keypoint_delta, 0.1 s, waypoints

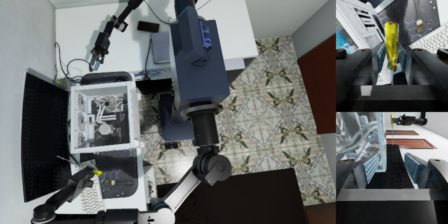R -443 992 492, -24 -6 -97, 2 -100 6, 48. L -379 944 -108, 1 98 22, -37 21 -90, 22. Camera 1271, 0 98 21, 100 0 0

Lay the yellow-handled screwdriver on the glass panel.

R500500501500504499501495499 L495507545502498502503506478
